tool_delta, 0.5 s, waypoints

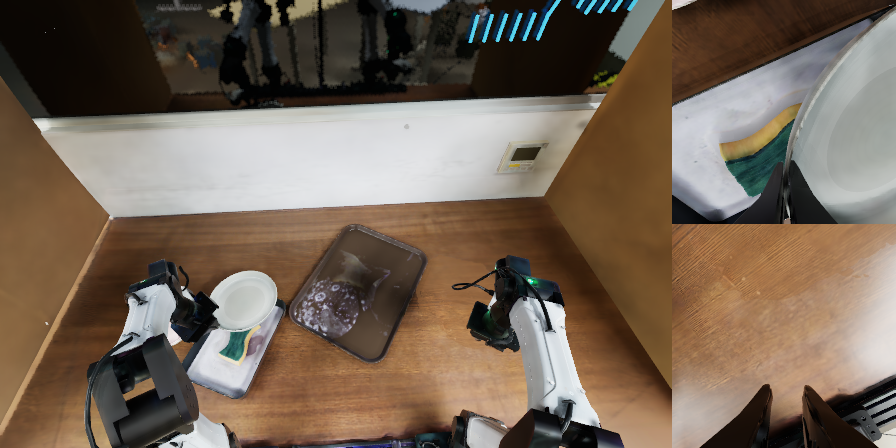R 326 738 284, 5 100 6, 85 -1 -52, 19. L -311 793 343, 24 95 18, 59 -29 76, 4. Camera 889, -1 76 65, 100 1 0

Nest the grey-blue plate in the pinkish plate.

R500500500500500500501 L658370445498506506496
